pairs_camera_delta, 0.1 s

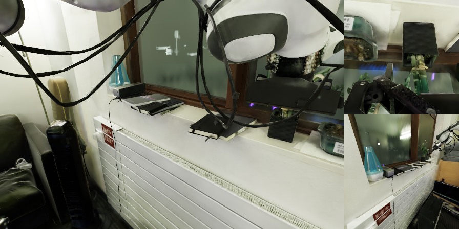R 294 -20 476, 40 50 77, -81 -19 55, 88. Camera 264, -2 -94 -35

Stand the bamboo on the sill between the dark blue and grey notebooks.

position x=+4 y=+5 z=+10 rotation rx=-0.1 ry=+0.1 rz=+0.0
